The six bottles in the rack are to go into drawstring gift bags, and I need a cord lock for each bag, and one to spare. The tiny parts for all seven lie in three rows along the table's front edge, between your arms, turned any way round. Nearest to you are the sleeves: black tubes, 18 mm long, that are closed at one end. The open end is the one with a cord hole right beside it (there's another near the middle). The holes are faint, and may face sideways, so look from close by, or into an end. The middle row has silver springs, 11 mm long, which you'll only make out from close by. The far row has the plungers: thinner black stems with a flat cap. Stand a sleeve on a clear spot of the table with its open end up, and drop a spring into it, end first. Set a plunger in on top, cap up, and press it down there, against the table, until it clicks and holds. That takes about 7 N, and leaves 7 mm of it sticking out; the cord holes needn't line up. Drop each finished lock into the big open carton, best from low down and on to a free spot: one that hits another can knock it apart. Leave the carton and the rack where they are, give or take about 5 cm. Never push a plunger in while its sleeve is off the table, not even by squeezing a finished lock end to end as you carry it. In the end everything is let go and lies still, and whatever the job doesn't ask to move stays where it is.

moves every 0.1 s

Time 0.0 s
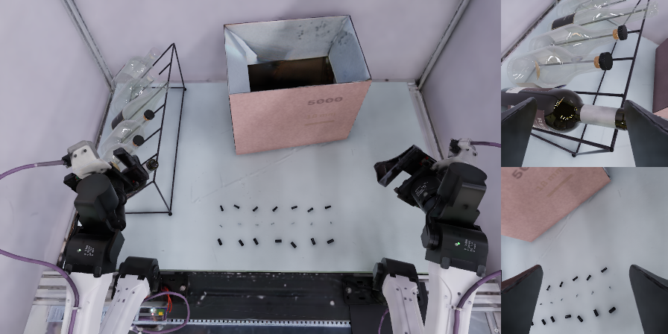C559 R577670345496543590583552479086 L418670353470521593590473535087

R500504500497502499500 L505498492494505498500
R499509499494504499500 L510495484488510497500
R498514498491506499500 L514491477482515496500
R500517498489508499500 L517485473481518496500
R503517498488511499500 L523493474480522497500
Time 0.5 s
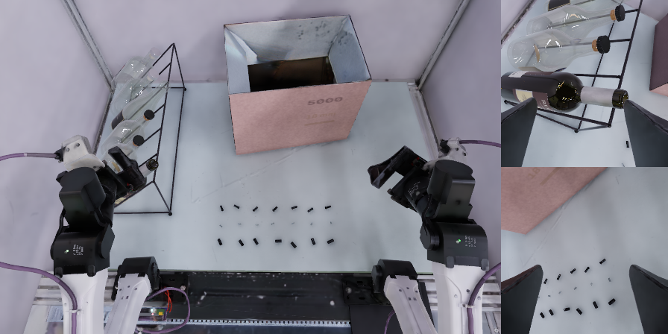C559 R574675345496550586583550475086 L419667347479535591592475531087

R505517497488513498500 L530501474478525498500
R504516496488513498500 L535506476479528499500
R504513495489513499500 L535504478480528500500
R505511495490514499500 L534504480482527502500
R504510495491513499500 L534503481484527503500
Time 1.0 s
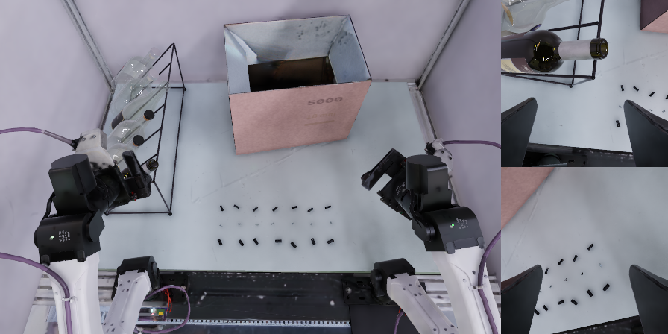C559 R573683343504565576580543459086 L430669341505559581597479510087

R502508495491512500500 L534503482486528504500
R501507495491512500500 L531502483487526504500
R500507494491512500500 L529502485488525505500
R499507494491511500500 L529502486489525506500
R499508493491511501460 L528504488490524507460
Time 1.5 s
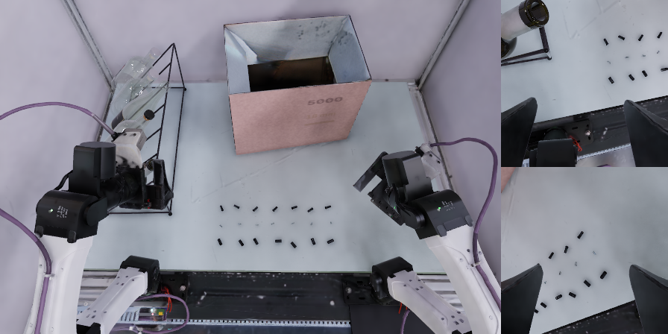C559 R571690341510576564576536445080 L443673335527573562596482479081

R499508493492511501460 L524505489491523507460
R498508493492510501460 L521505491492522508460
R496508492492510501472 L519506492493523508472
R497509492491510501477 L520506493494524509476
R496509492491509502489 L521507493495525508488
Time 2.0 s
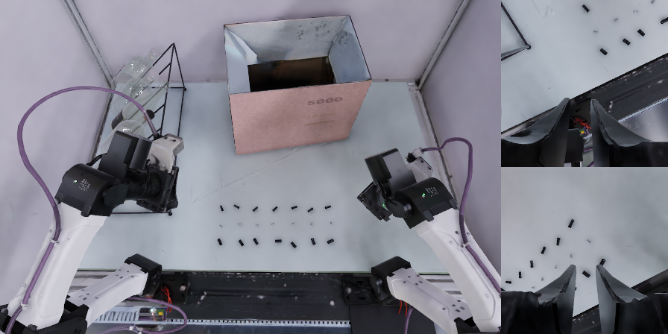C559 R568696339513585551569529434020 L452679332535584541588487454021

R496510492491509502500 L521508494496526508500
R494510491491508503500 L521508495497526507500
R492512490490507504500 L521510495497527507500
R491514488489506504500 L521512495497527507500
R491515488488506505500 L521515496497527508500
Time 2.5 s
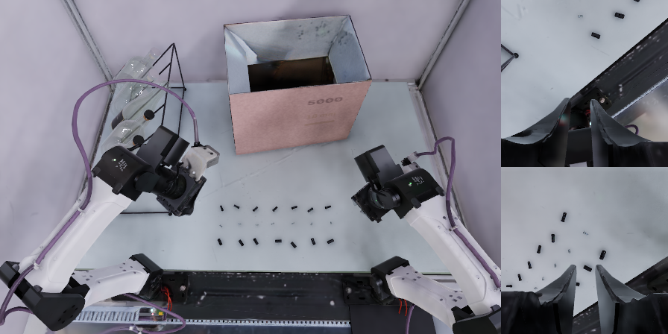C559 R565701338514590541561525425020 L460685331533592522571491430020

R490517486488506505500 L521516496498528507500
R491518486488506505500 L521518497498528507500
R491519486488505506500 L520520497498528507500
R491518486488505506500 L520521497499528508500
R490517487489505507500 L520522497499528507500
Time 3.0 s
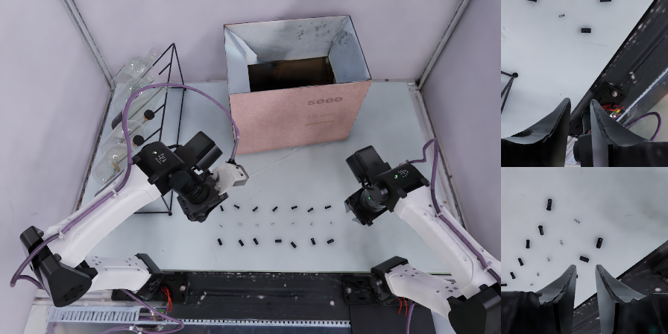C559 R562708335510596527555517418020 L468693329527596507545494411020

R490517489489505507500 L519522498500528508500
R490517490489505507500 L518522499500528508500
R490517491490506508500 L517521500501528508500
R490517492490506508500 L516521500502529508500
R491517492491505509500 L514521500503529509500
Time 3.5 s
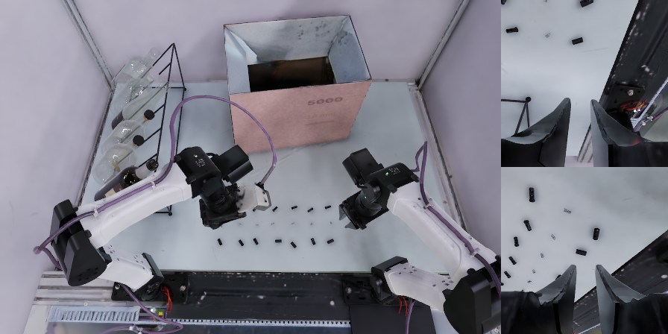C559 R558715332503599515549511413020 L475702327517599497514495401020

R491516493491505509500 L513521500504529509500
R491516492491505509500 L513521501504529509500
R491516493491504509500 L512521501504528509500
R491516492491504510500 L512520502505528509500
R492516492491504510500 L512520501505529508500
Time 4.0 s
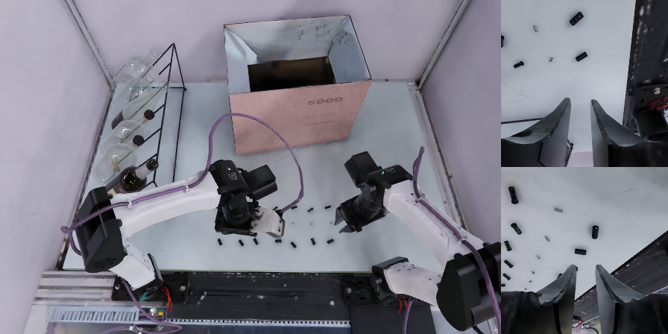C559 R556721331494600505542507409020 L481711326505600497480498402020

R493514491491503509500 L511520501506529508500
R494513491492502509500 L510520501506529508500
R495510492493500507500 L510520502507529508500
R496508491493499506500 L510519502507529508500
R496506492494497505500 L510518503507529507500
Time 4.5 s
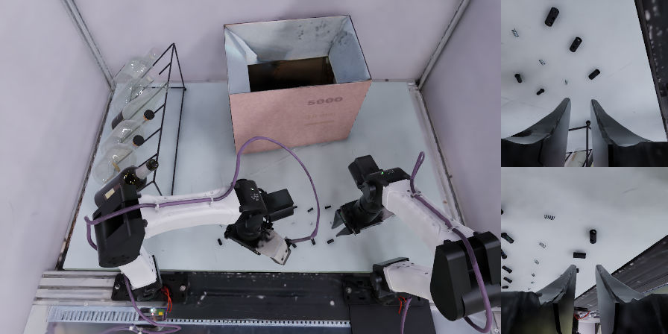C559 R555726330486599498537503407020 L487719325497600503449501414020

R497505492494497504500 L509517503507527507500
R498504491495497503500 L506513503506521506500
R499502491496497503500 L504511503506519506500
R499502491496496502500 L503509503505517505500
R500501491496496502500 L501508502505517506500
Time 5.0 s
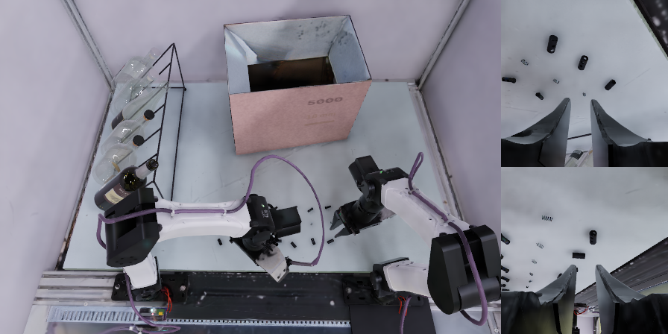C559 R554728330483598495538502408020 L490724325493599510430502429020

R500501491496496501500 L501508501504515506500
R500501492496496501500 L500508501504515506500
R500502492495496501500 L499508501504515506500
R500501493496497501500 L498506501504513506500
R500500494497498501500 L497504501503512505500
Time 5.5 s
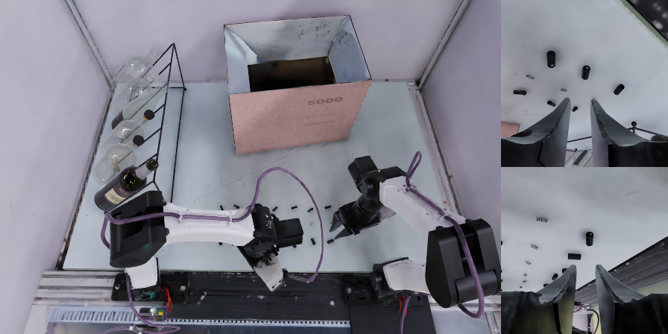C559 R554728329482598492541500409020 L491727324491599515420502440020

R500499496 L497502502503509504500
R500499496 L496501502502506504500
R501499496 L496499502502504503500
R501499496 L496499501501503503500
R501499497 L496499501501503503500
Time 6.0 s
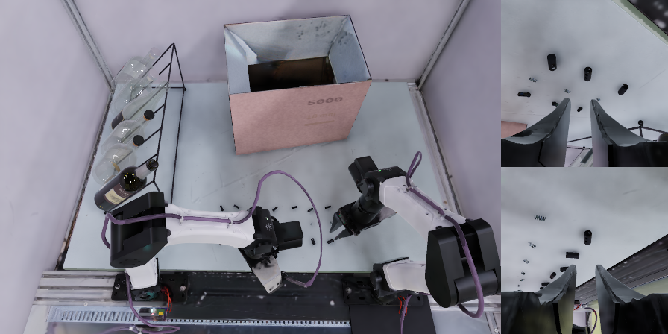C559 R554728328481598491542500409020 L491728325491598517417502444020

R501499498 L496499501501502503500
L496499500500502503500
L496499500
L496500499
L496500499
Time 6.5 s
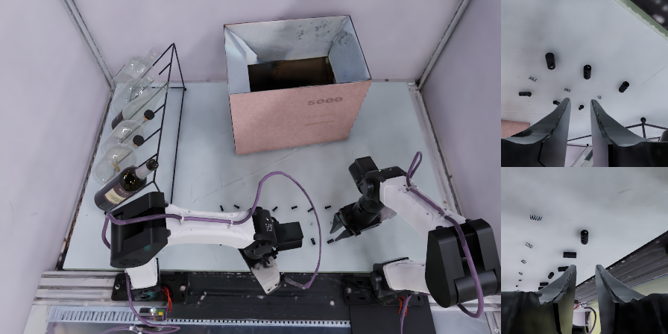C559 R554728328481598490542499409020 L490728325490598517416501446020

L498499500
hold
hold
hold
hold
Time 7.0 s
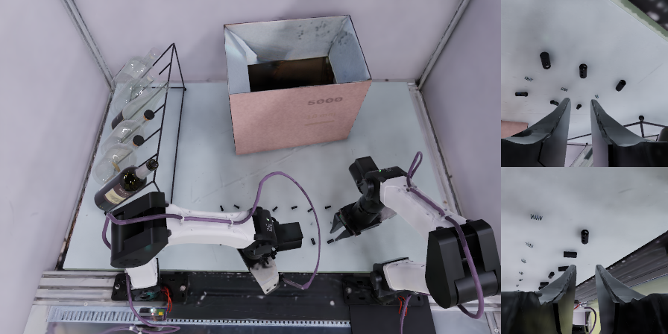C559 R554728328481598490542499409020 L490728325488598517416499446020

L502500500
L502500500
L502499500
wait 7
R499508501 L502507496
R499514500 L503514493500499498500
R499519500 L503518490
R499518500 L501518491
R499516502500501500500 L498518492
R499514503 L497517494
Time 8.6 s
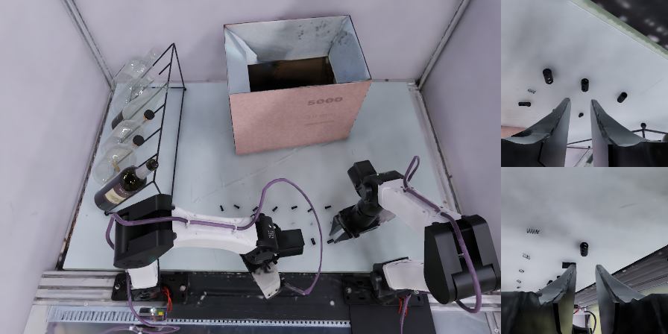C559 R554732327481598490542499409020 L491731323490598518415500447020

R499514502 L497517494
R499515501 L496517494
R499512501 L496515495
R499512501 L496515496
R499512501 L496515497
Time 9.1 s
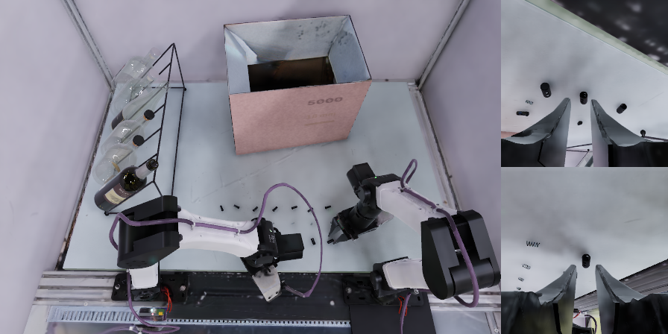C559 R554736328481598491542500409020 L492735322490598518415501447020

R499511500 L496514497
R499509499 L495511497
R499506500 L495508497
R500505499 L495507497
R500505498 L495507497
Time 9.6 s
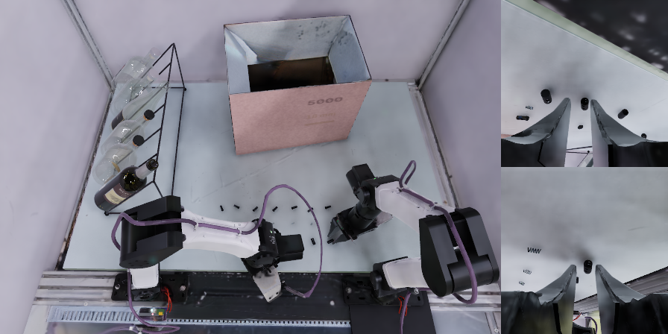C559 R554737328481598492542501409020 L492736322490598518415501447020

R500505498 L494507497
R500504498 L495506497
R499503499 L497503498
hold
hold
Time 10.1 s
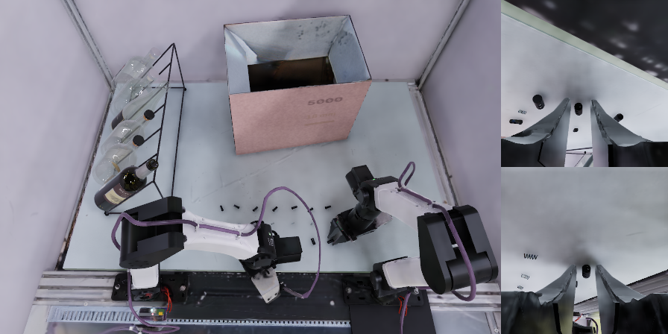C559 R554738328481598491541500409020 L490738321490598518416501445020

hold
hold
hold
hold
hold
hold
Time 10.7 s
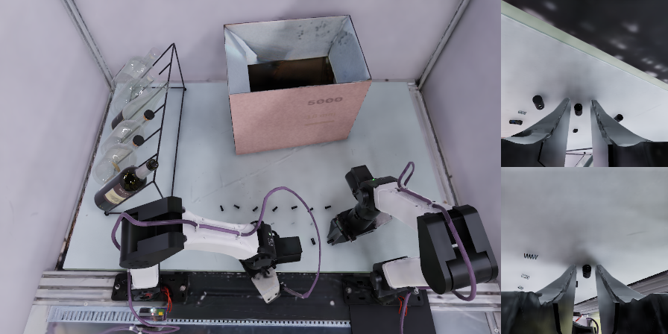C559 R554738328481598491541500409020 L490738321490598518416501445020

R500500500500500500480 L500500500499500500480
R501500500500500500480 L500500500499500500480
R501500500500500500489 L500500500499500500489
R500500500500500500493
R501500500500500500493
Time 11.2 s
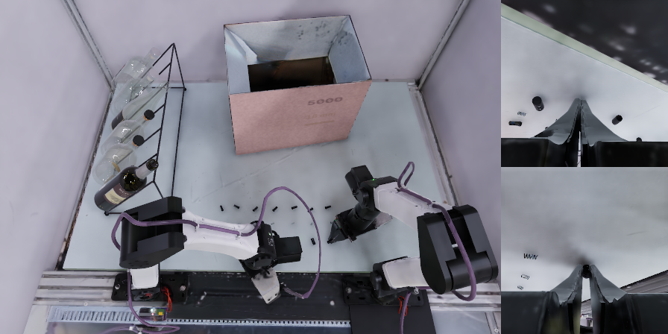C559 R554738328481598491541499409008 L490738321490598517416501445000

R501500500500500500493
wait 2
R500491501501498498493 L500491501499498499500
R500483502502496497493 L501482502497495498500
R500478505505491492493 L502477504493489494500
R499474512509486488493 L505472508490483490500
R500476517511483485493 L508471513488479485500
R502480518512483483493 L510472514487477484500
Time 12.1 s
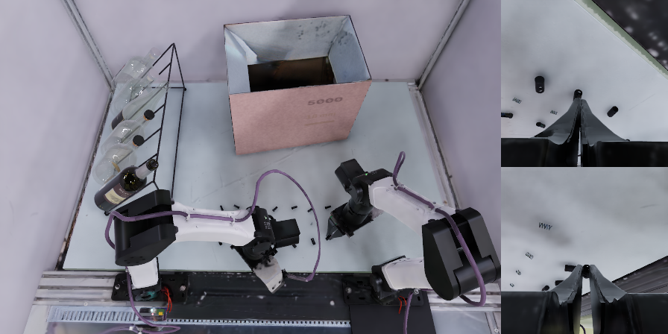C559 R551732330490599495553501415008 L490734323494600506425499434000

R504483520513483482493 L511475514487478483500
R504485522513482482493 L513477514488478482500
R502486527515482482493 L514478517489478481500
R501485532516482483493 L517477519490478479500
R499485536518481484493 L521476524492478477500
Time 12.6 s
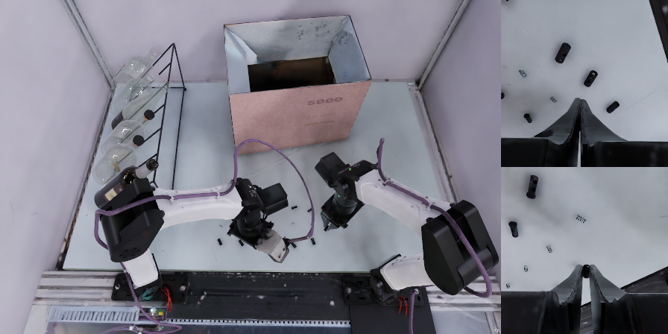C559 R550728336507599508570501429008 L489730329508599491446497416000

R498485539520481485493 L524476527493478475500
R496485542521481486493 L527475530495478474500
R493484545523481487493 L528474533496478473500
R491483550525481489493 L528474535498478472500
R489481552526481490493 L528474537499478471500
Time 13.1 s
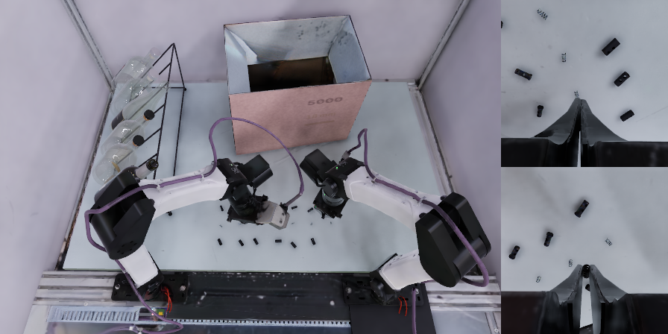C559 R548727344516595526584501445008 L492727337529595488468498405000

R488480554527481491493 L527474539501479471500
R486479555528481492493 L525476538501479471500
R484478556530481493493 L522479537501479472500
R484477556530481494493 L521478537502479472500
R485479553530482494493 L521476539504479471500
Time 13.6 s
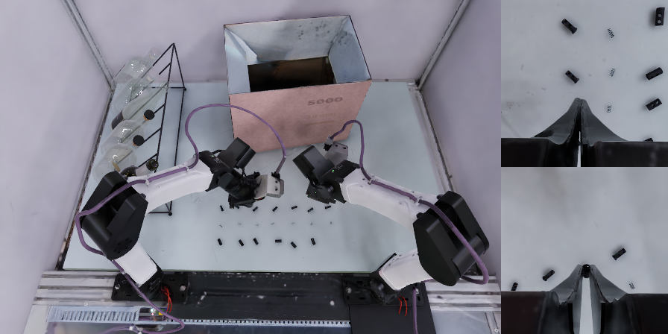C559 R544724360512583554595506469008 L496724351556583499497501400000

R487480550530482494493 L522473541506479470500
R487478549531483495493 L521471541508479470500
R487475548532483496493 L521470542510479470500
R487471548532483498493 L520468542511480470500
R488469548533484500493 L519466542512479470500
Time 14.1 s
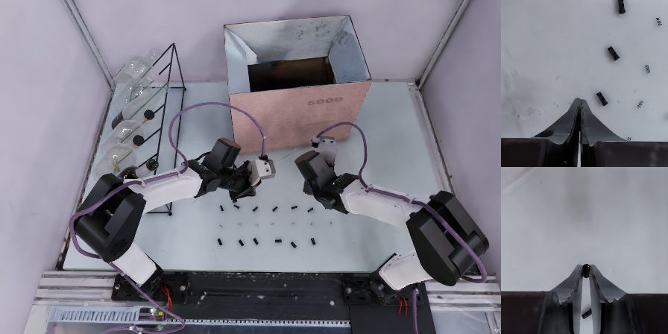C559 R540725371501567574600505494008 L499724360571568518523501403000

R488467546533484501493 L517465542514479470500
R487467544533483503493 L516464541515478470500
R485467540533481504493 L513463540517477471500
R485468537533481504493 L511463541518476472500
R485471532532480505493 L509466539518475473500
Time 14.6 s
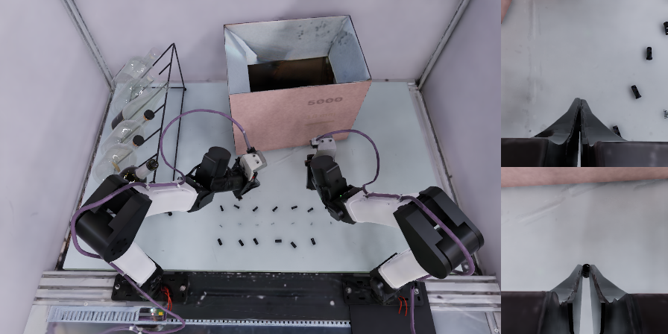C559 R540725380486547587599503515008 L502723368578547541546501411000

R485470529532480505493 L508472536517475474500
R486475523528481505493 L505480529515476478500
R488477519524483505493 L504483523513479481500
R488475516521485505493 L503481520512482484500
R489475513518488505493 L502479518511485486500
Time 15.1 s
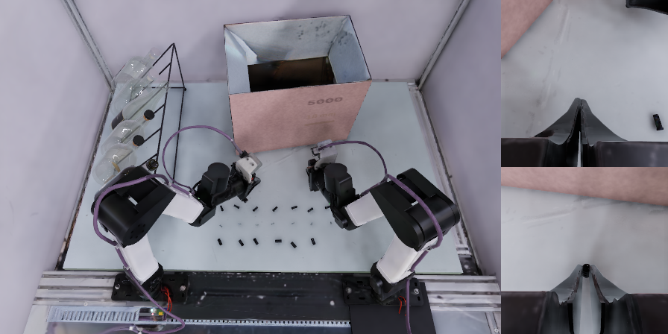C559 R539729384469534589594502533008 L502727373572534560564500423000

R490476511516491505493 L502480516510488488500
R491479509514493504493 L502482513509490489500
R494481509512495504493 L502484511508492491500
R496483508511496503493 L501485510507493492500
R497483508510497503493 L501485509507494493500
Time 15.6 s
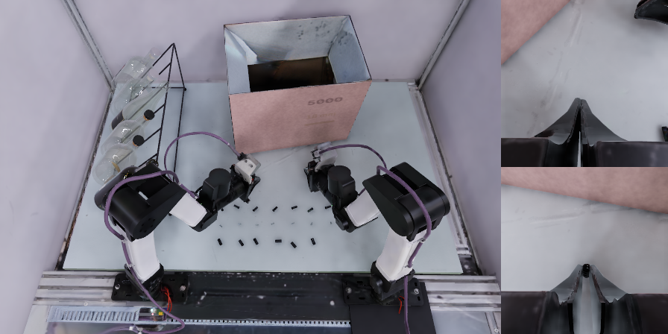C559 R538730384462530587592502539008 L502728374568529567570499429000

R498485507509497502493 L501486508506494493500
R497484507509498502493 L502486507506495494500
R498482508509498502493 L502485507506496494500
R498481508509499502493 L503483507506497494500
R498481509509499502493 L502483507506497493500
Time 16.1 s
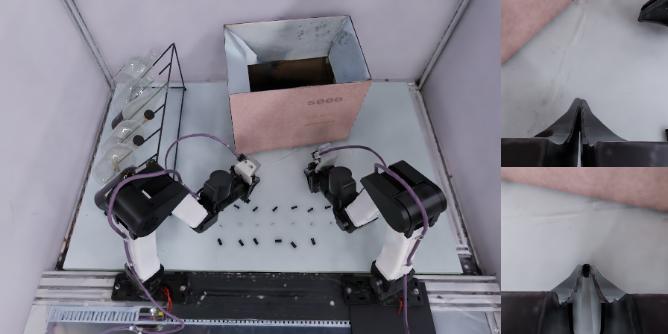C559 R538731384460530587591502541008 L501729375567529569572500430000

R498481508509500502493 L502483507505497494500
R498481508509500502493 L502483507505497494500
R498483508508500502493 L502484506505497494500
R499486506506500502493 L503486505505498495500
R499491504504500502493 L503489503503499496500
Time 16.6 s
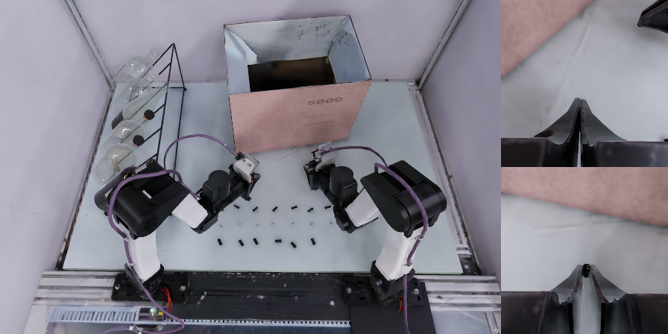C559 R537727385459523588591500542008 L502726376566523571573499432000

R499495503 L502495501
R499498501
hold
hold
hold
R500508501498500499493
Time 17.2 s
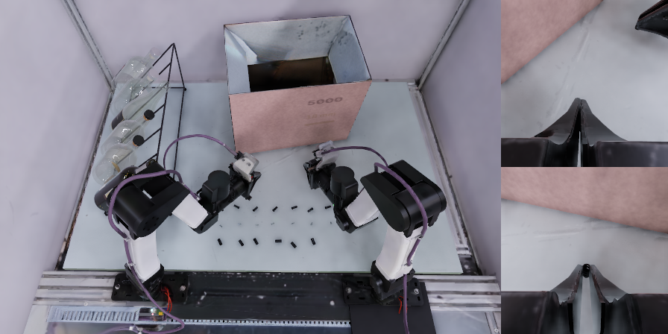C559 R537726386459521589591501542008 L502725377566521572574499432000

R500513501
R500516501
R500512502499500499493
R499503503
R499499504
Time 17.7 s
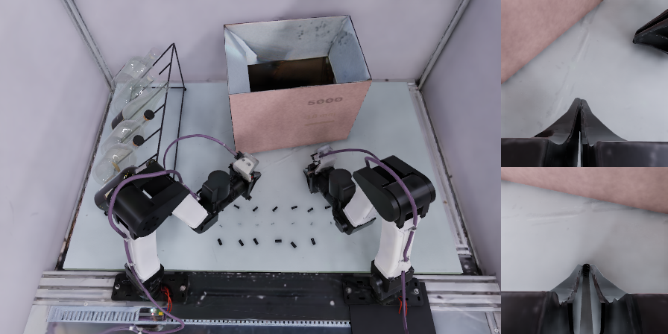C559 R538733385460526588591501542008 L502725377566521572574499432000

R498500504
R498504504
R499505503
R499505502
R499505501
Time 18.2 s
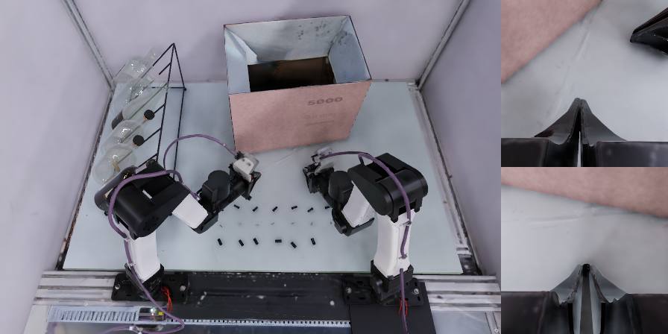C559 R537733386459523588591501542008 L502725376566521572574499432000

R500505501
R500505501
R500505501
R500505501
R500505500
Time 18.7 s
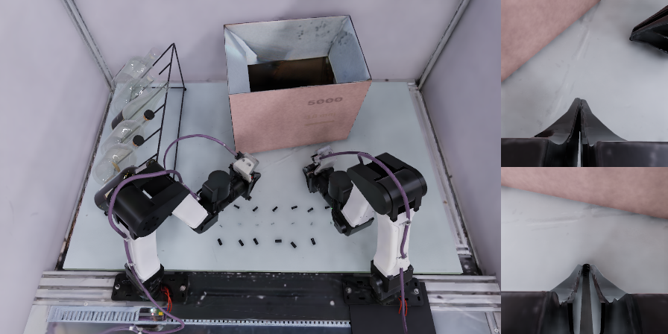C559 R537733386459522589591500542008 L502725376566522572574499432000

R500505500
R501505499
R501505499
R501505498
R501505498
R501505498
R501505498
R501504498
R501504498
R501504498
R501504498
R501504498
R501504498
R501504498
R501504498
R501502499 L500496498497506504500
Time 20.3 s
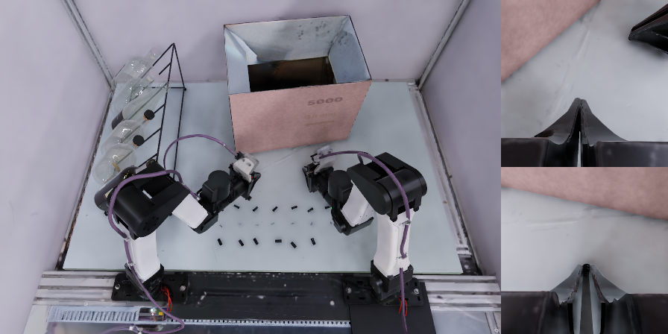C559 R537733387459522588591500542008 L502725376566523571574499432000

R501501500 L500493495493512508500
R500501499498500500514 L500489492491518511500
R500501499498500500513 L499483491491521511500
R500501499498500500511 L497490486490522514500
R501497501 L495502478488523517500
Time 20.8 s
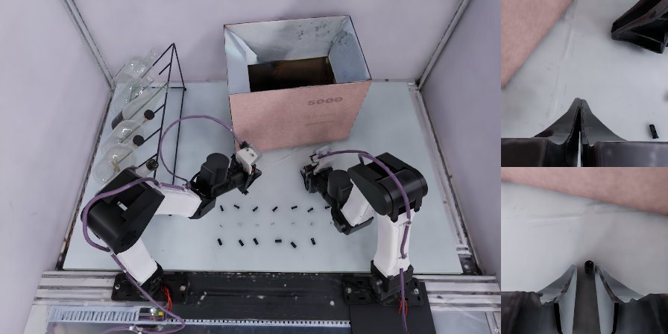C559 R537734386458525587590501543019 L503720374575535556560499420000

R502487498 L494507473487524519500
R503476495 L492506472488524519500
R505463492 L491503473490523517500
R506449490503501502500 L490502474492521516500
R504442493506501503500 L490501475493518514500
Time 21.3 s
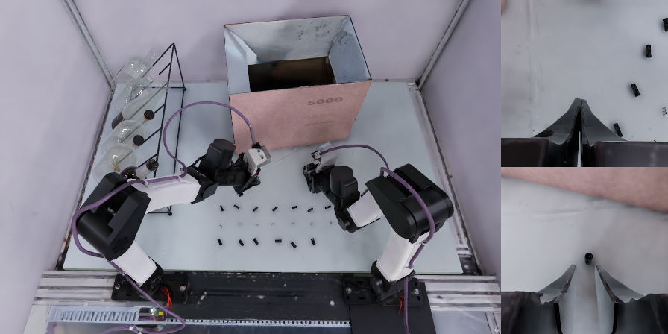C559 R538728382459530586590501543019 L502722367576557532539499408000

R503455494501507501500 L489499474494519514520
R503474494493512497500 L490497472494521515520
R503488493487517495500 L491495469495523516518
R500487494486518496500 L491496466496524517500
R503485493486521498500 L490500462495525518500
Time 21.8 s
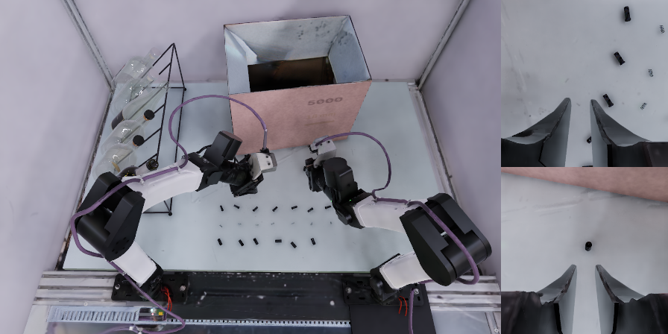C559 R539723378472547584594498533019 L500721361569571514519502402020

R505487491486522499500 L488504459495525519500
R505488488486523500500 L487505461496524520500
R504488486486523501500 L485508463497523520500
R503488484487524502500 L483510464498523522500
R502487484488524503500 L482510466499522522500
